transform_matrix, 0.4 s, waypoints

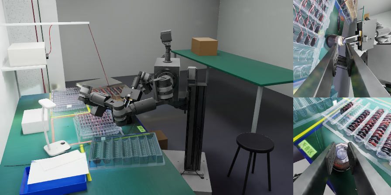R 375 53 117, 28 62 -73, 92 -40 0, 21. L 459 185 173, -35 -80 -48, -36 -36 86, 12. Base. Camera 20 1835 865, 10 -93 -34, -99 -11 0
right matrix: 0.291 0.916 0.275 0.375 0.671 -0.401 0.624 0.053 0.682 0.003 -0.732 0.117; gripper: 0.021
left matrix: 0.865 -0.356 -0.353 0.459 -0.476 -0.361 -0.802 0.185 0.158 0.862 -0.482 0.173; gripper: 0.012
base: 0.000 0.000 0.000

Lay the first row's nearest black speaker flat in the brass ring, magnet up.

right matrix: 0.289 0.916 0.278 0.376 0.669 -0.400 0.627 0.054 0.685 0.005 -0.728 0.115; gripper: 0.015
left matrix: 0.865 -0.356 -0.354 0.459 -0.477 -0.360 -0.802 0.185 0.158 0.862 -0.481 0.173
